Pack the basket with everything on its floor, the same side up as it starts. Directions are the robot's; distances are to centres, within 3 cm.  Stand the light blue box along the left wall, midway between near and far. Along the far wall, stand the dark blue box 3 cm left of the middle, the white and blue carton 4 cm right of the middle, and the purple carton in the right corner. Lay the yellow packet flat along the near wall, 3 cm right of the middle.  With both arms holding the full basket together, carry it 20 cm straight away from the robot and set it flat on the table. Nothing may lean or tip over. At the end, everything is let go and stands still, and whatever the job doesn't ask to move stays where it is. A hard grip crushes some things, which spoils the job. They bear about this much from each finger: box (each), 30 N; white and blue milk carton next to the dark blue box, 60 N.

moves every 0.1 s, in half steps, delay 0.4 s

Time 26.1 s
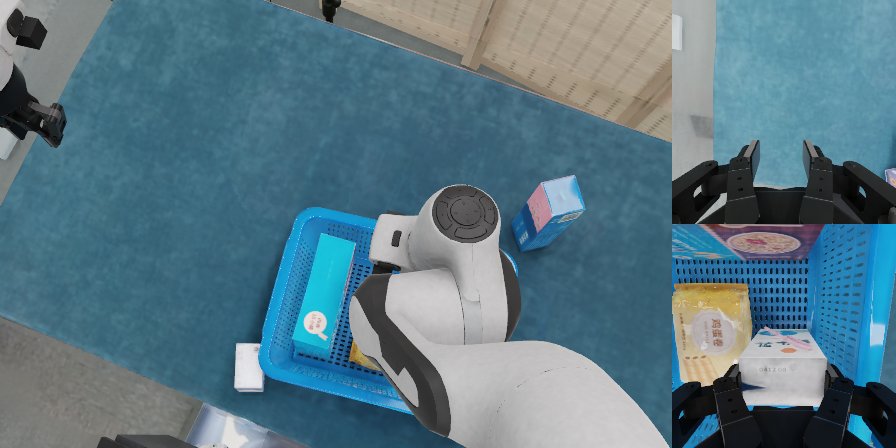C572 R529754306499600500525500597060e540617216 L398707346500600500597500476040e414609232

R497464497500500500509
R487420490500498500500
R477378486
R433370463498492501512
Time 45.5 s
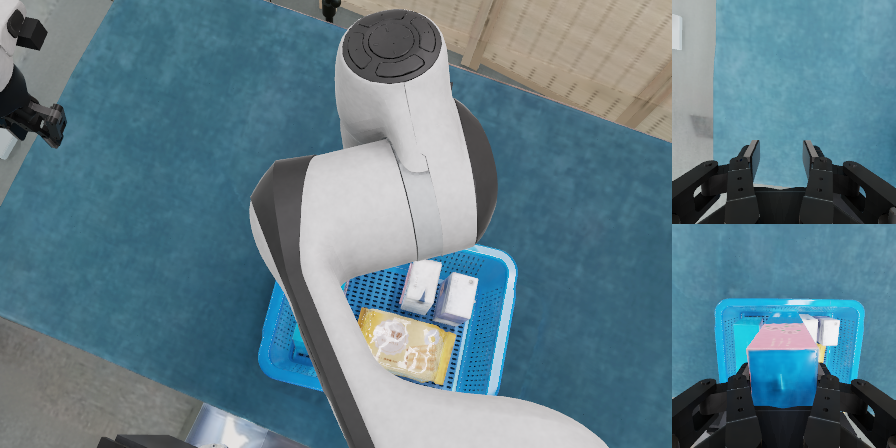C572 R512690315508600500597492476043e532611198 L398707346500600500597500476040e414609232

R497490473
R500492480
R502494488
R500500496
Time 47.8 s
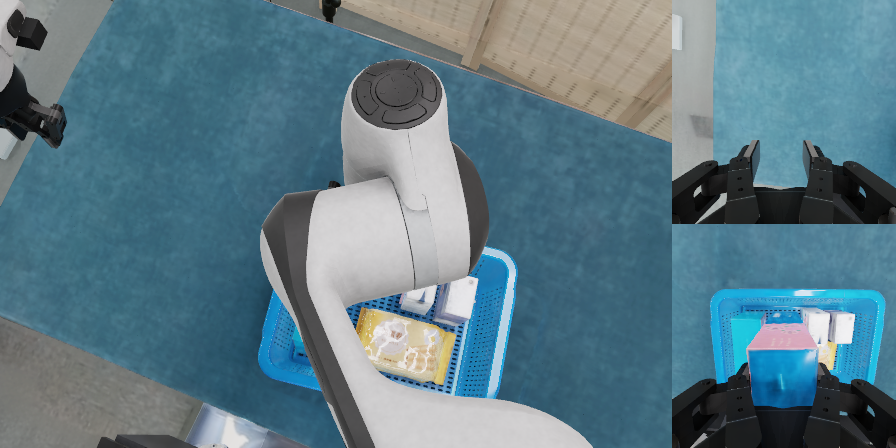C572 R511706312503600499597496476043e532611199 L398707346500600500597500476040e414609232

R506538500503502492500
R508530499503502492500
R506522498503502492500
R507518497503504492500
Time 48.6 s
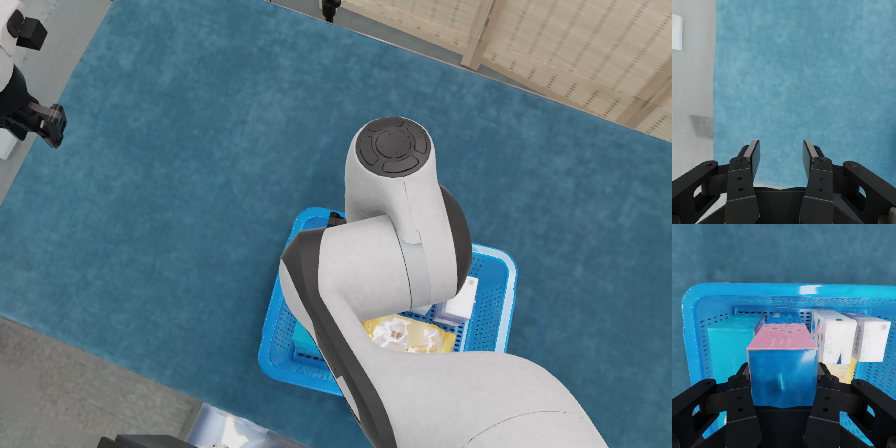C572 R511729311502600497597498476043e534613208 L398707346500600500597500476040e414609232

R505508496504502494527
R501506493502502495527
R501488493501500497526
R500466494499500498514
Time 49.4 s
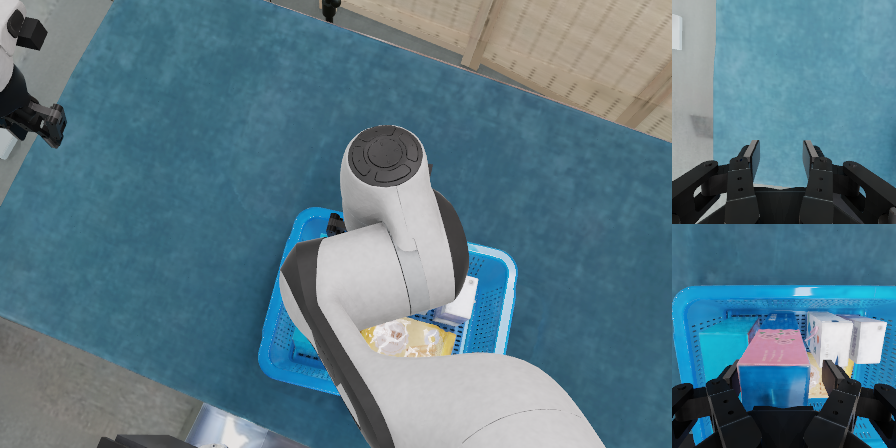C572 R512731311505600499597495475069e534613208 L398707346500600500597500476040e414609232

R572436455504498524470 L667558426496500474500
R616468435505496533470 L685566414496500469500
R656506416506496541470 L690572406497500467500
R673530406511498543485 L687576403497500467500
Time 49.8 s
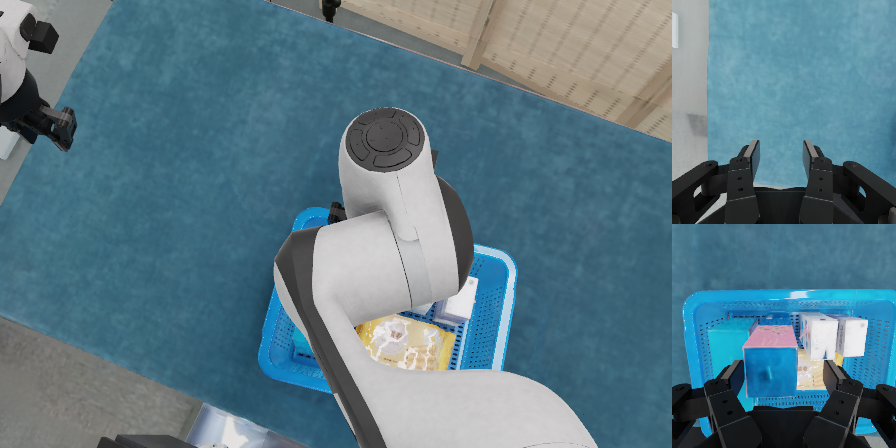C572 R513718311506600500596494474070e533612202 L406710344502600498597497476040e415609231

R674566404515498546500 L683574404497498467500
R666590405517498545500 L680574408495498467500
R639594418515498541500 L673562411496498469500
R617588436515498535500 L665554418495498472500
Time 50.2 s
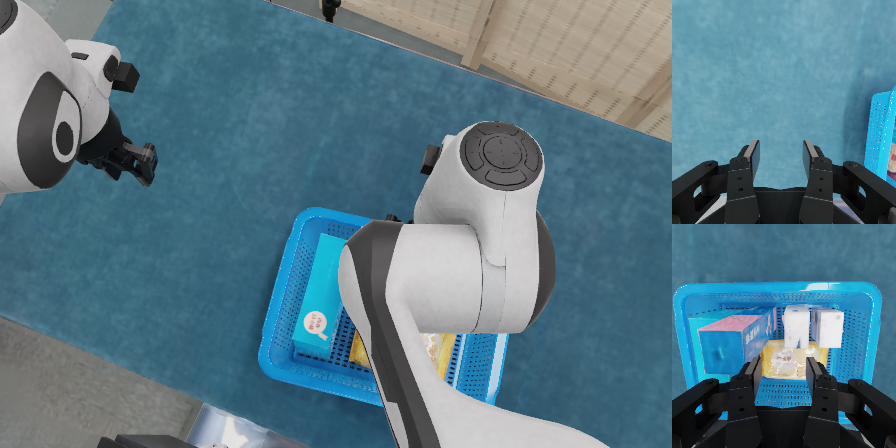C572 R533717303489599501596511474040e535610192 L434722333516599494595483475040e416609229

R571558468511496526500 L630540437497498477500
R537534495510496518500 L596530456497500482500
R510512513509496511500 L552518478500500489500
R497496523508496510500 L523510493501500491500
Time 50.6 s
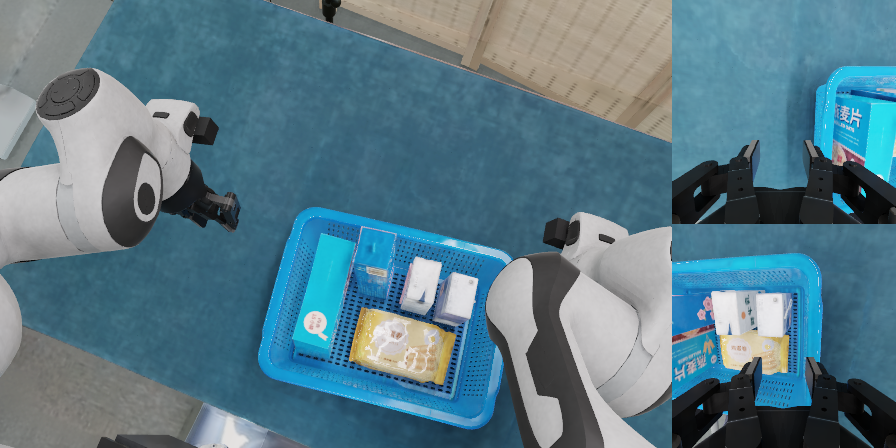C572 R559732287470595506591531474040e539609189 L461732320530595491592468476040e417609229

R495490524509496507500 L506506500501500493500
R495488524509496507500 L503504501500500494500
R495488524509496507500 L502504499
R495488524509498507500 L502504499
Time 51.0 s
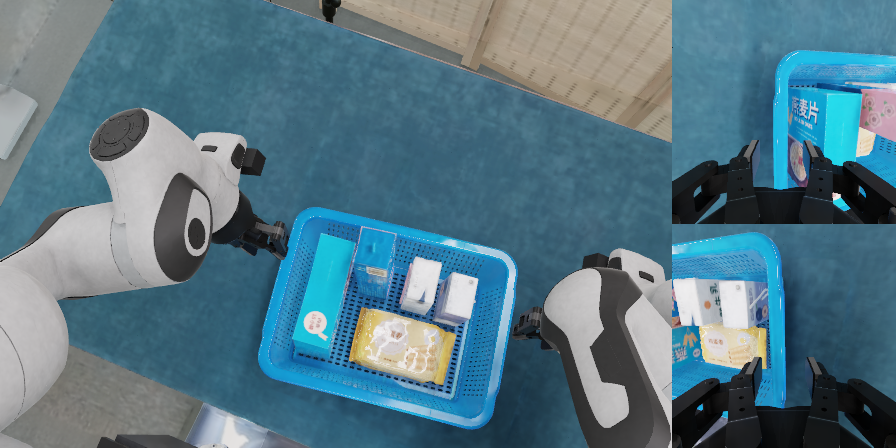C572 R565737283465594507590535474040e542610192 L472736315535593490590464477040e418609230

R497490519507498506500 L500504500
R499494513 L500504500
R499498507
hold
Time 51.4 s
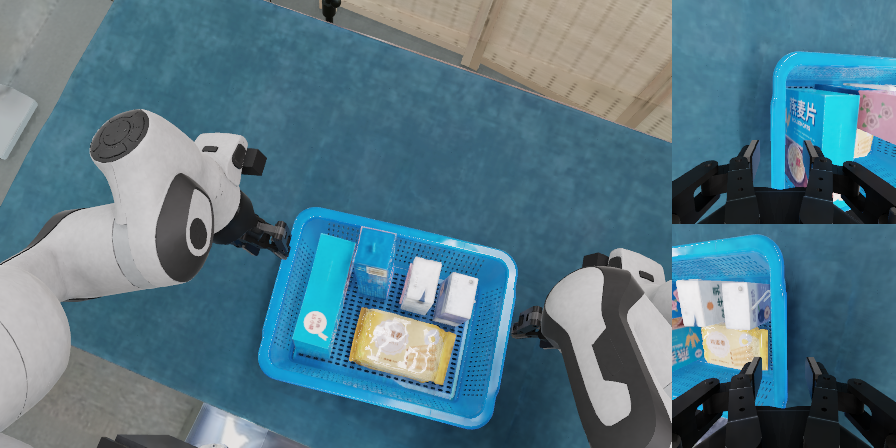C572 R564737284464593509590537476040e542610193 L473736315537593490590462478040e418609230

hold
hold
hold
hold
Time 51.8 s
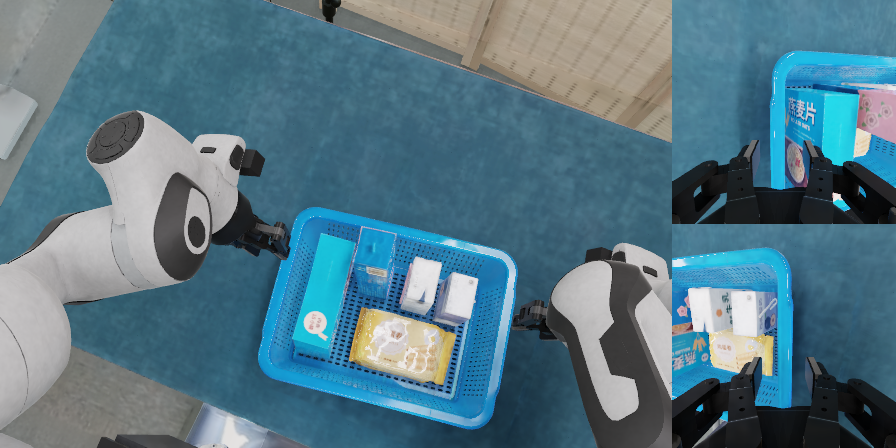C572 R564736286463592511589539477040e542610193 L473736315538592490589461477040e418609231

hold
hold
hold
hold
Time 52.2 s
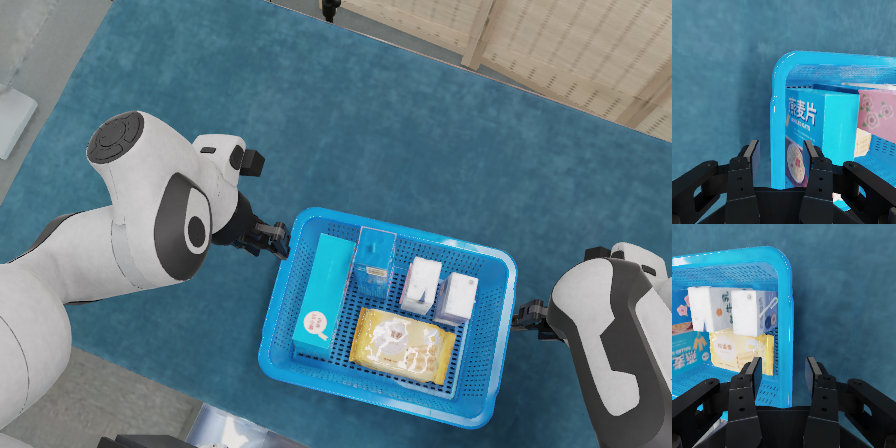C572 R564736286462592510589539477040e543610194 L473736315538592490589461477040e418609231

hold
R494510500 L504510500
R490520502 L508522499
R480548504 L517548495
R474572504 L525572492
R474582504 L526580489
R475582502 L522580491500500504500
R480566500 L517562493
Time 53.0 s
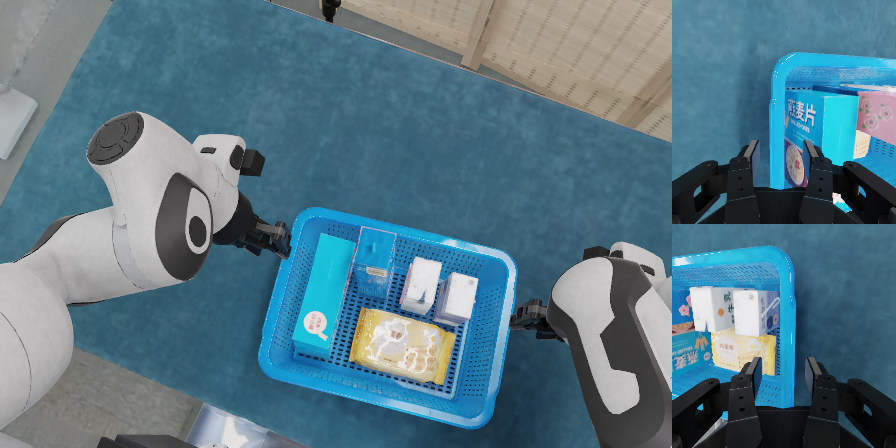C572 R562737287461591510589540477040e543610195 L474737315539592491589460478040e420609233

R485548500 L514544496
R493528499 L511522500
R497514499 L510506504
R499506498 L509498507
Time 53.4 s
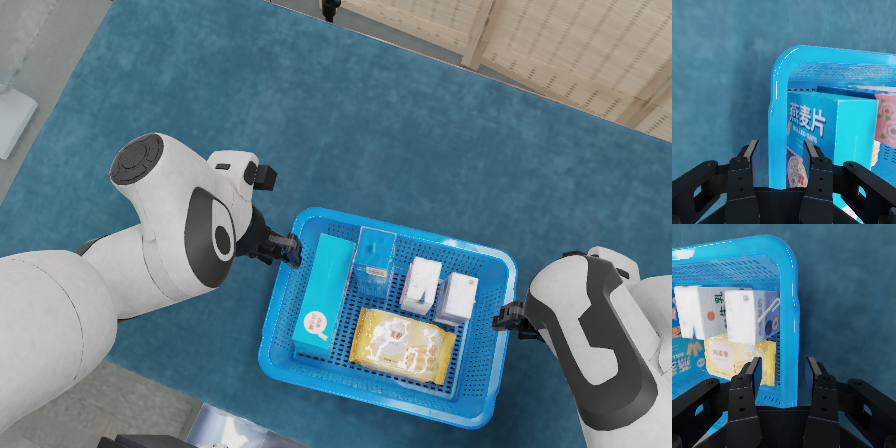C572 R559746288460591510588541477040e544612201 L477747313539592491589460478040e424610239

R500502500 L509494507
L509496505
R497504497 L505498502
R498502494499500498460 L504500498498500501460
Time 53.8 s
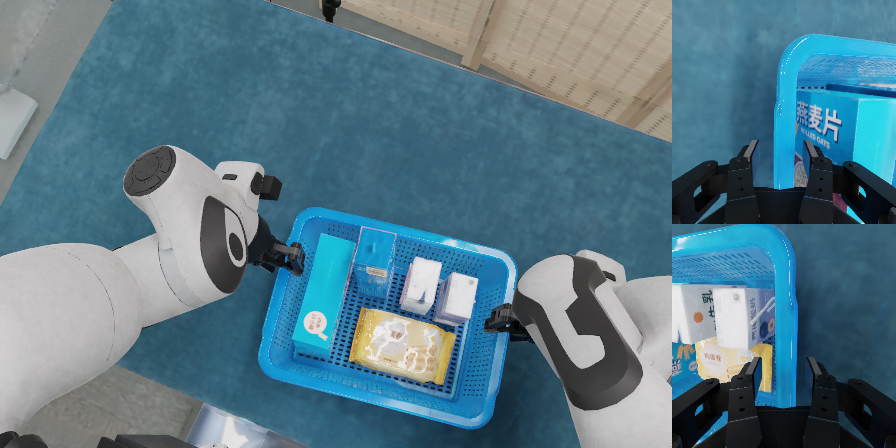C572 R558751288460591509588541477040e545613205 L477752313537592491590462478040e427611243

R500498494499500498460 L501500497498500501460
R502496495499500498461 L499500498498500501462
R505494496500502500476 L499500498498500501476
R498492496498500501484 L500498496498500501484
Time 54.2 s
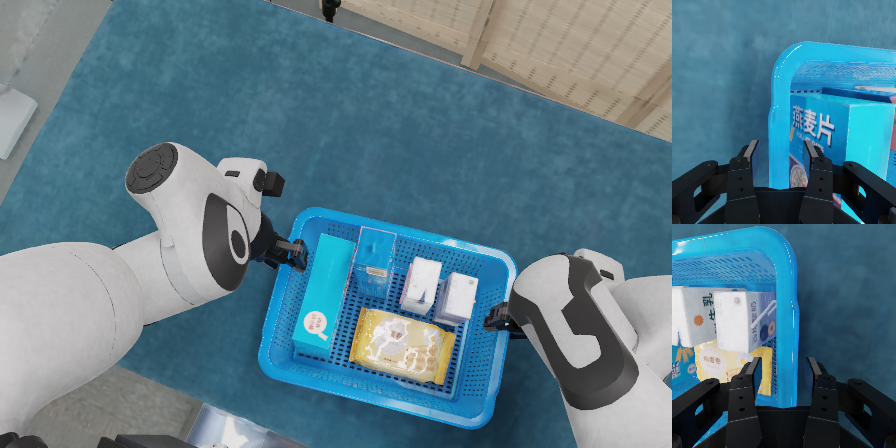C572 R557751288462592510589539477039e545613205 L479751314538592491589461478038e428611243

R498492496498500501484 L500498496498500501484
R498492496498500501484 L500498496498500501484
R498492496 L500498496
R498492496 L500498496
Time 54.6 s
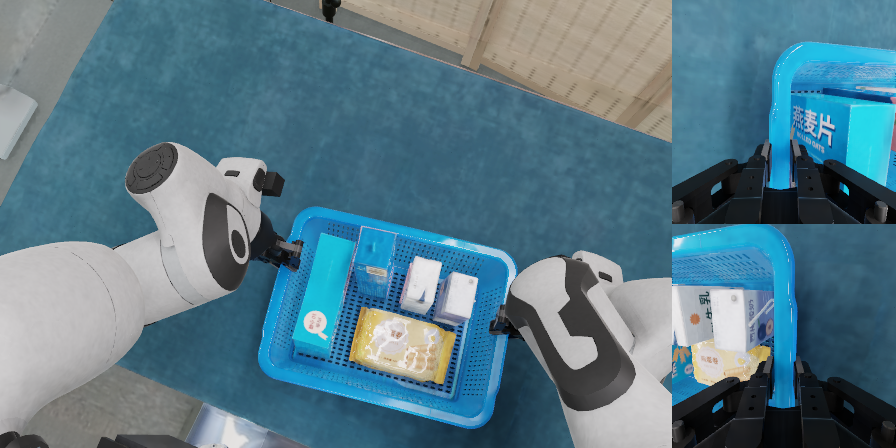C572 R558752288462592510589539477016e545613205 L478751314538592491590461478016e428611243

R498492496 L500498496
R498492496 L500498496
R498492496 L500498496
R498492496
R499494498
R498494501
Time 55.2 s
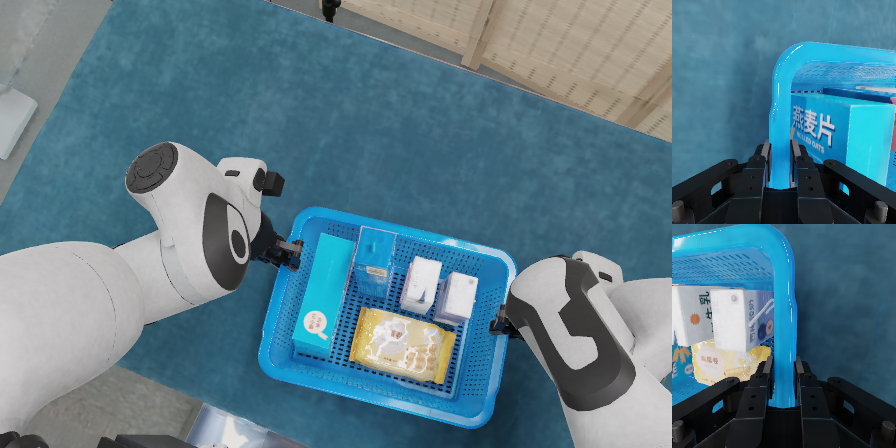C572 R558752288462592510589539477016e545613205 L478751314537592491590462478016e428611243

R498494501
R498494501
R498494501
R499496503
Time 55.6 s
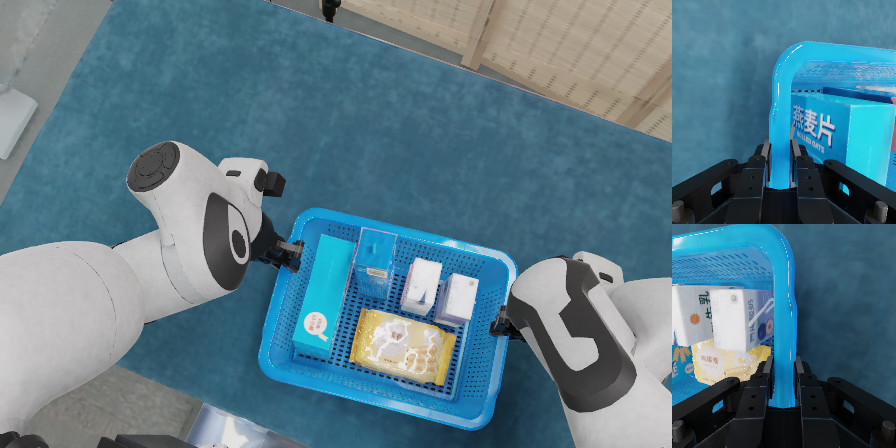C572 R558752287462592509589539476016e545613205 L479751313537592490590462478016e428611243

R499496503
R499496503
R499498503
hold
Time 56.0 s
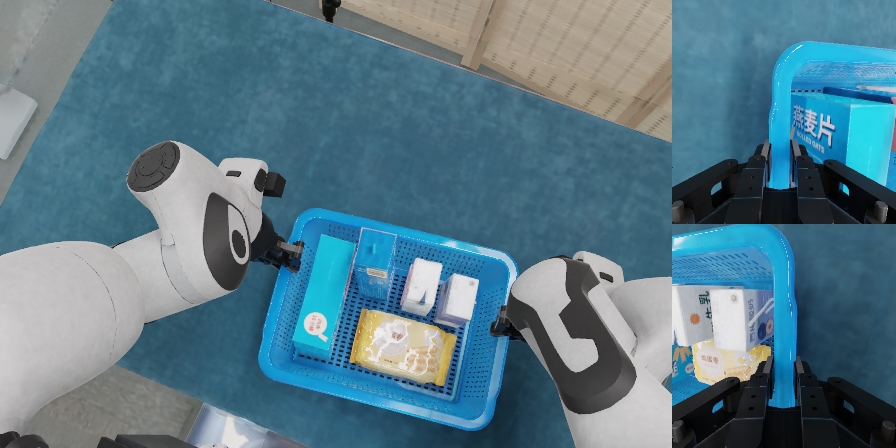C572 R558751287462592509589539477016e545613204 L478751313537592490590462478016e428611243

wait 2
R498488501 L501486502
R498476501 L501474502
R498448501 L501446502
R500426500 L503418501
R506414508 L506400510502500495490
R510412518 L512392519503500492490
R518434538 L521414539505500491490
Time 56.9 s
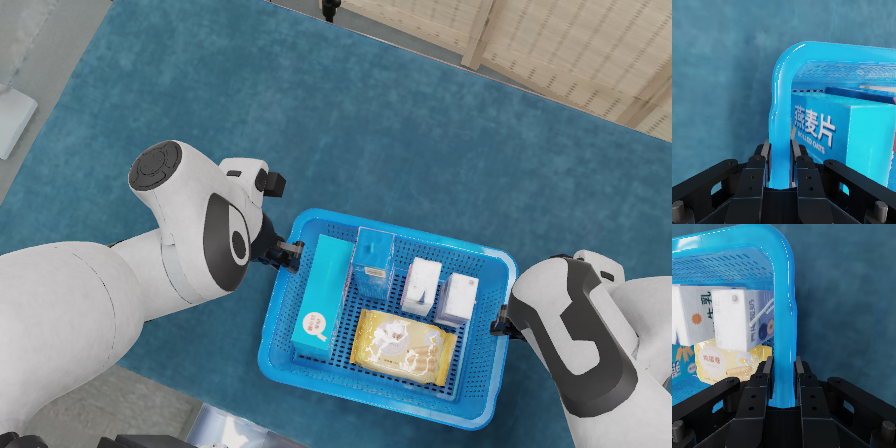C572 R557750287462592509589539477016e544612203 L478751313536593490590463478016e427610242

R526460556 L528438558504500494490
R537488580 L539462583
R546508600 L547478604
R554520618 L555490622
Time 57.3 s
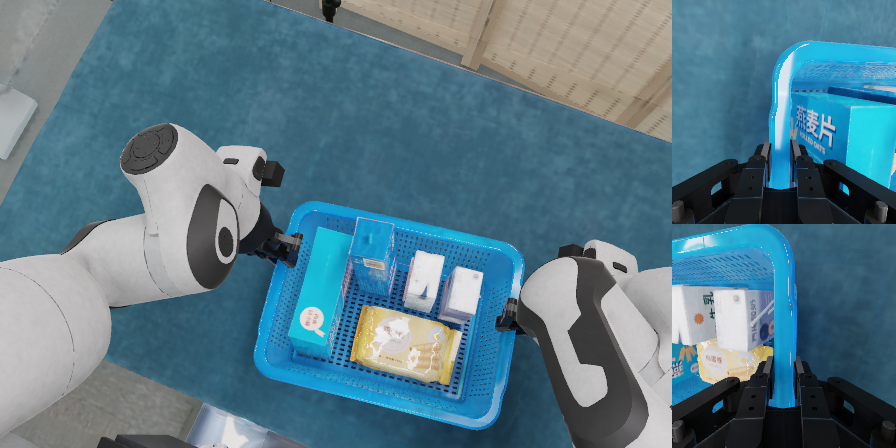C572 R557738288462592509589539477016e542610195 L478741313535593489590463479016e422609236

R557530632 L561498635
R559534638 L561502641
R560534640 L562504643
R558532640 L561502641
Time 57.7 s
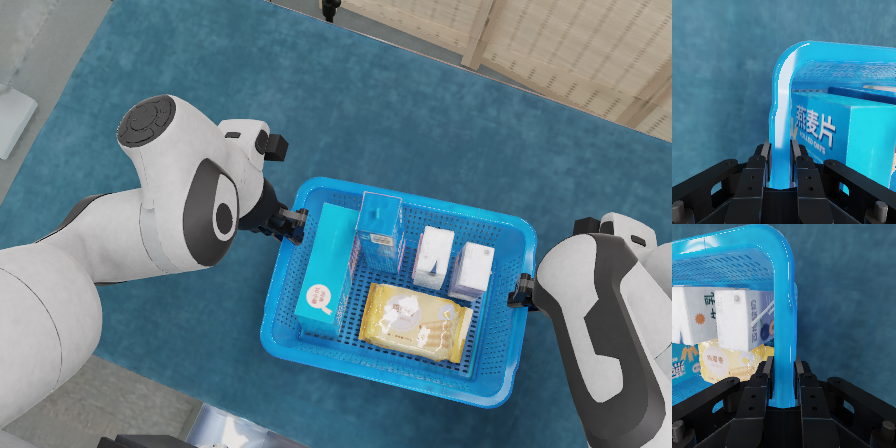C572 R561730298463592512589539478016e543611198 L482734323537592491590462478016e424610239

R558530638 L560500640
R553532627 L556502630
R549534618 L552502619
R540550596 L543518599
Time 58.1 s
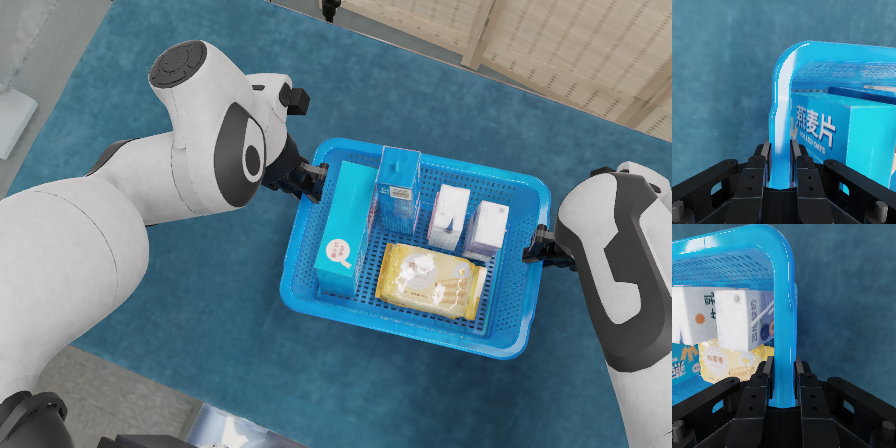C572 R568731314462592511589539477016e548616212 L489735339536593491590462478016e432613251

R530564578 L536532580
R521582556 L526550556
R514592540 L520560542
R510588530 L515556531
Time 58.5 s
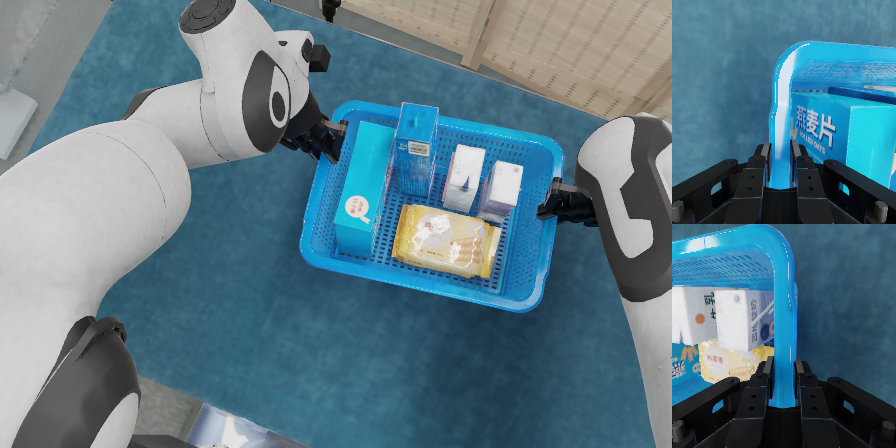C572 R574732327462592511589539477016e552621222 L494736353537593490590462478016e438618261

R510582528 L514548529504500494490
R510570528 L515538531505500491490
R510564528 L515530531507500491490
R510560528 L513524531507502491490
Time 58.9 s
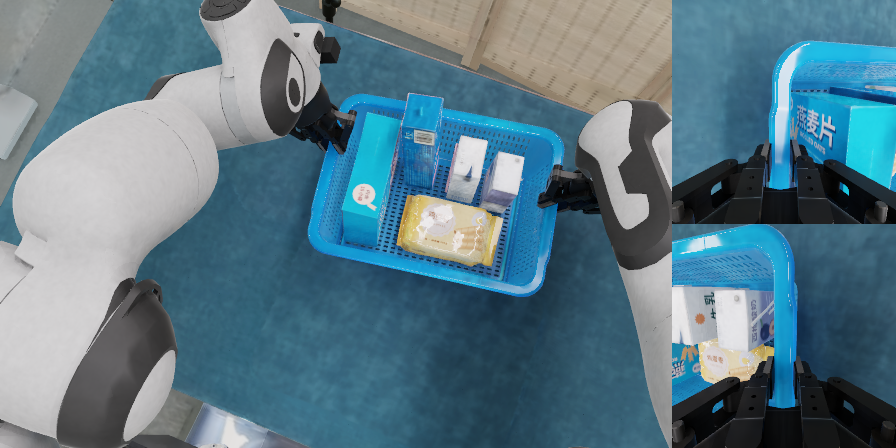C572 R576739332462592509589539476016e555627229 L496743358535593489591464479016e442622269

R507558527506500500490 L513522531507502491490
R507552527 L512514530508502492490
R507546527 L512510530506502493490
R506546526 L512510528506502493490
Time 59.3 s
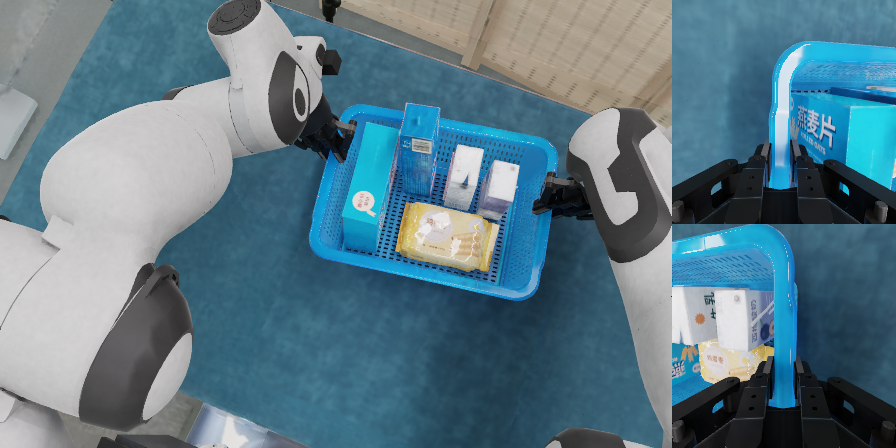C572 R576746332462592507589538476016e556629233 L496751358534593488591464480016e444625272

R506544526 L512510528506502493490
R506546526504500500524 L512510528506502493524
R506546526504500500524 L512510528506502493524
R509534522504500500524 L507498527506502493524
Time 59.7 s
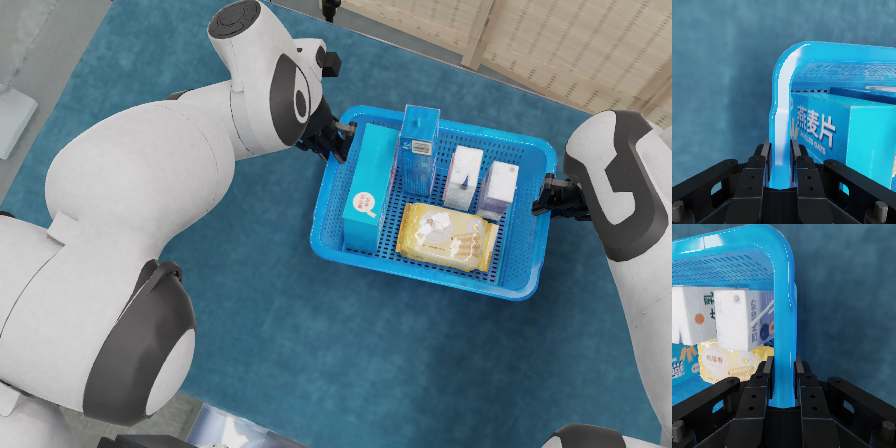C572 R576747333463592507589538476016e556630233 L497751358535593488591463480016e444626273

R512522519503500503516 L498490520503502497515
R523486508 L477462512
R537458495 L461436505
R544438486 L448414500
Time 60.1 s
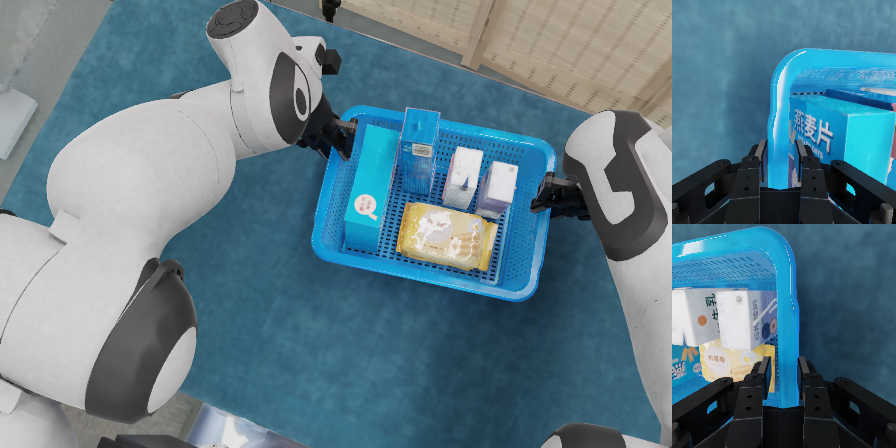C572 R577747334463593509589538476030e556630233 L498751360537592490590462479031e444626273

R548424476 L439396493
R540438472 L442408485498504505500
R533458471495498498500 L448428480496502506500
R522492474492498497500 L461462475496500506500
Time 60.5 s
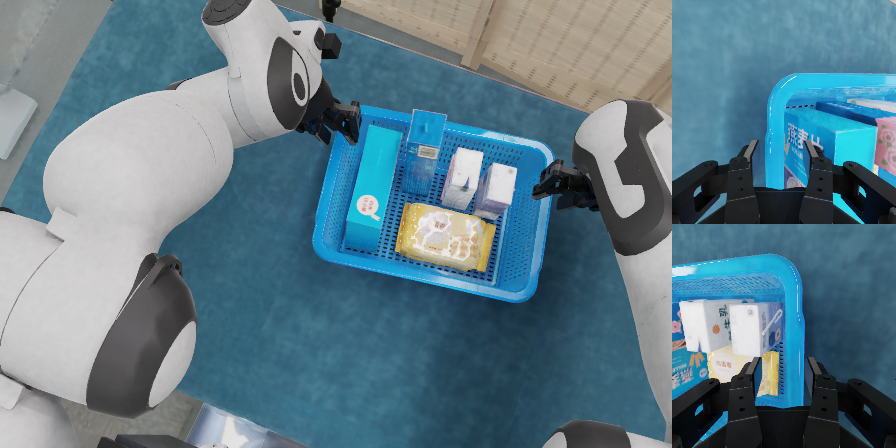C572 R580741337462592512589540477039e557630232 L497745365540591492589460479040e443625273

R514516477491498495500 L471490473495500509500
R512530478490498496500 L475506471495500509500
R511534480490498496500 L475512471493500509500
R511534480490498496500 L477510471493500509500
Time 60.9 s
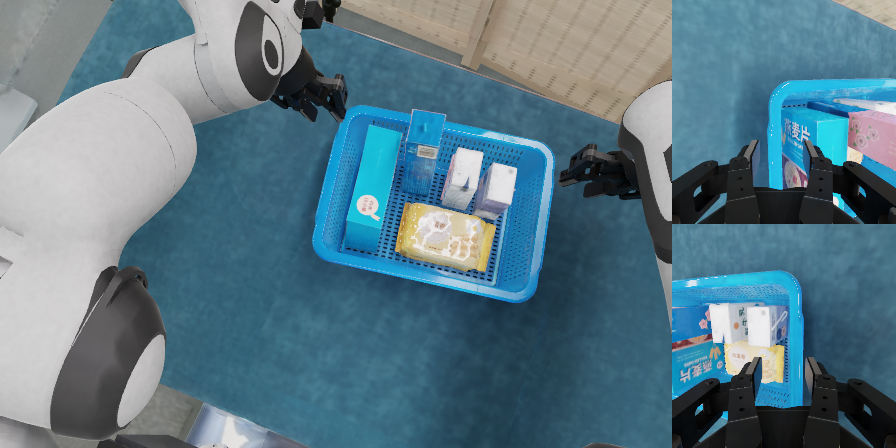C572 R584729336460591514588542477039e558627229 L493732367541591493588458477040e439622269

R511534480491498495500 L475510471493500509500
R511530485492500497500 L479508476497500508500
R506524489495500498500 L483502481
R502516495 L490496487
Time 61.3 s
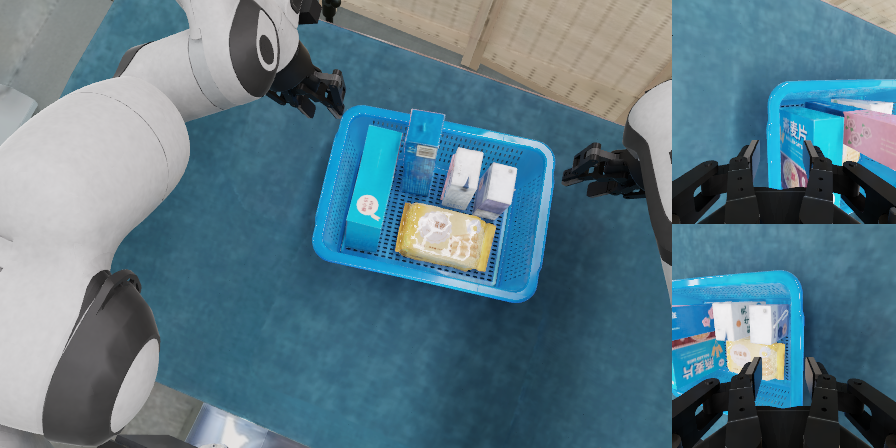C572 R584728336460591513588542478039e558627228 L492731367541591493588459477040e438621268

R497506499 L497492493
R496498502 L501492497
R497494503 L502496499
R501494502
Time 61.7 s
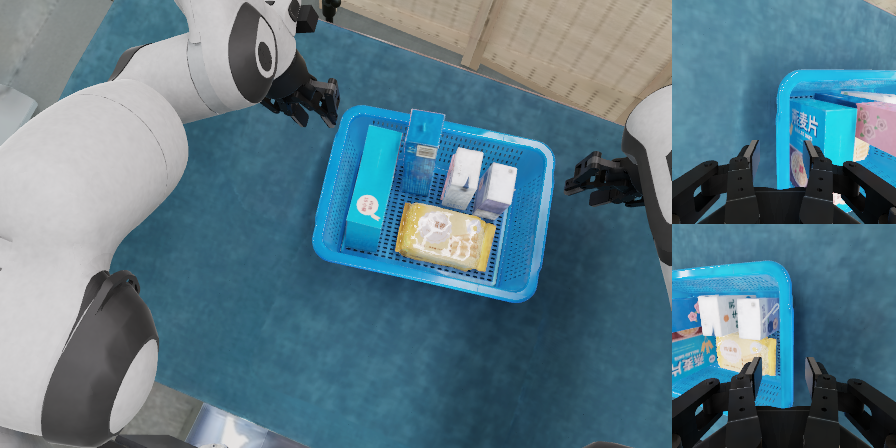C572 R586731334461592510589540477039e558628229 L490733364538592490590461478040e438621268

R503494501 L502504504
R503494501 L500504504
R503494501 L500504506
R501494502 L500504506
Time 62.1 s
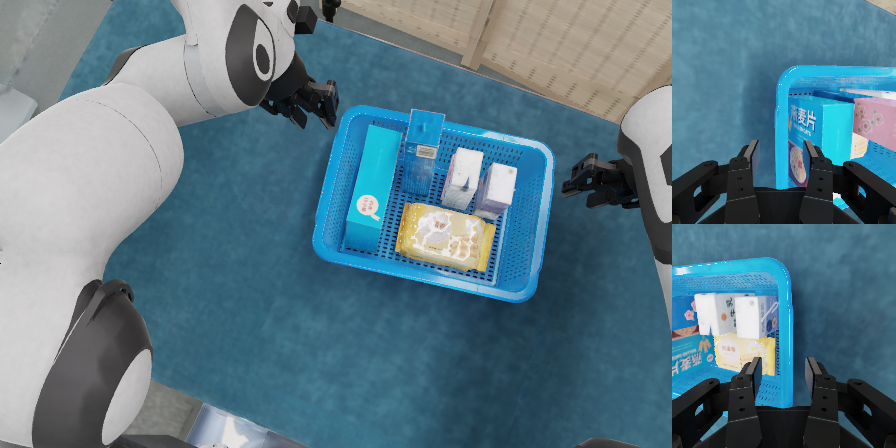C572 R585732334462592509589539478039e558628230 L490731363537592491590461478040e438620266

R501496502 L500504504
L502504504
L502504504
L502504504
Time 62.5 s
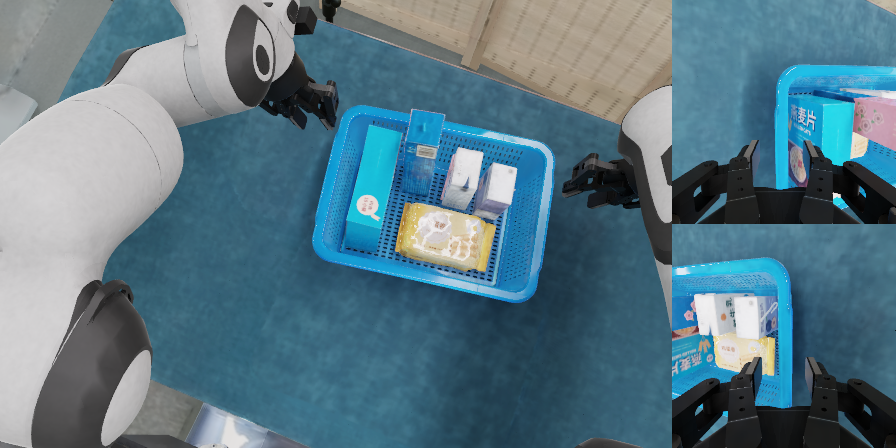C572 R585732334462592509589539477039e558628229 L489731363537592491590461478040e438620266

L502504504
L501504502
L501504502
hold
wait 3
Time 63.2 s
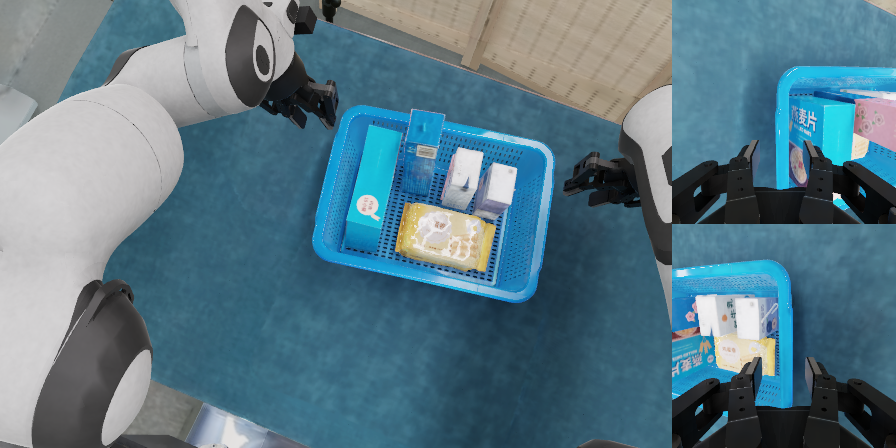C572 R586732334462592510589539477039e558628229 L489731363537592491590462478040e438620266

L503498503
L503498503
hold
hold
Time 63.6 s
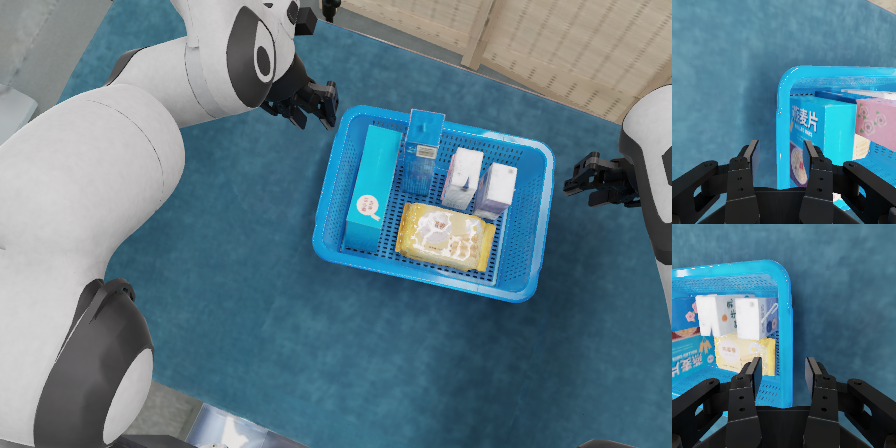C572 R586732334462592510589539477039e558628229 L489732363537592491590462478040e438620266

done
